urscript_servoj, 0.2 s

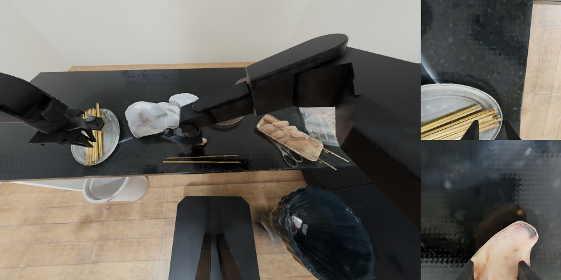R joints -77 0 114 -86 -73 0 67, 471 90 25, 7 -1 -100, 100 5 7, 29. L joints 99 -82 -112 108 67 -60 -66, 391 396 161, -2 0 -100, -100 -4 2, 17. Torso joints 20. Base. Camera 218 25 478, 50 0 -87, 0 -100 0
servoj([-1.3463, -0.0042, 1.9824, -1.4992, -1.2824, -0.0049, 1.1721]) # right
rq_move(182) # right
servoj([1.7284, -1.4294, -1.9528, 1.8792, 1.1617, -1.0395, -1.1501]) # left
rq_move(212) # left
set_torso([0.020])
set_base([0.000, 0.000, 0.0000])

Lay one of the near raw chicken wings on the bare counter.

servoj([-1.3359, -0.0042, 1.9823, -1.4878, -1.2688, 0.0035, 1.1640]) # right
rq_move(194) # right
rq_move(208) # left
